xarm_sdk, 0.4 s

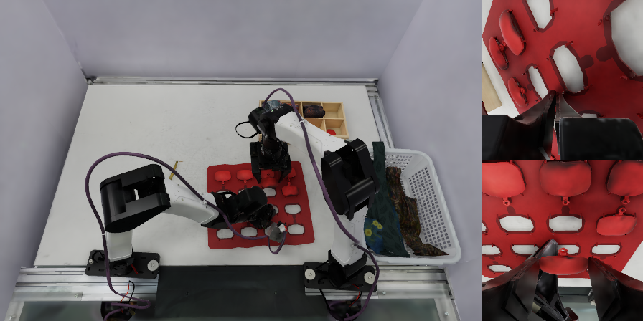R 266 -99 80, 0 1 -100, 12 -99 -1, 53. L 209 -85 17, 37 -62 -69, -66 35 -66, 0. Camera -184 -25 944, 51 1 -86, 5 -100 1
right.set_servo_cartesian([265.5, -99.4, 80.1, -179.6, 0.2, 6.7])
right.set_gripper_position(556)
left.set_servo_cartesian([209.0, -85.1, 17.0, -136.3, -16.3, -132.4])
left.set_gripper_position(0)

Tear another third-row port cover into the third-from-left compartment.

right.set_servo_cartesian([265.5, -99.8, 77.8, -180.0, 0.8, 7.1])
right.set_gripper_position(419)
left.set_servo_cartesian([200.0, -67.6, -5.4, -141.8, -14.4, -131.0])
